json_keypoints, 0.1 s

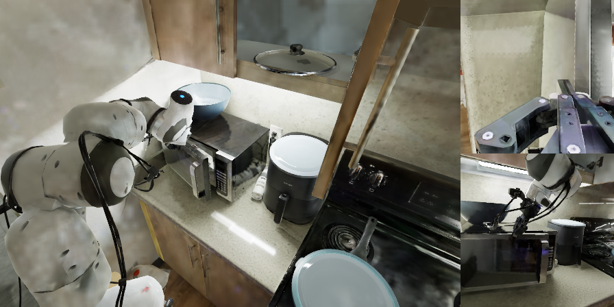R 595 330 268, 22 41 -89, 97 -22 14, 0. Camera -5 -322 883, 68 42 -61, 53 -85 0
{"arm": {"points": [568.8, 280.8, 374.4, 585.4, 332.3, 266.8, 604.7, 327.8, 269.5]}}

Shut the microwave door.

{"arm": {"points": [594.0, 278.6, 372.8, 610.7, 330.6, 265.5, 630.0, 326.2, 268.3]}}
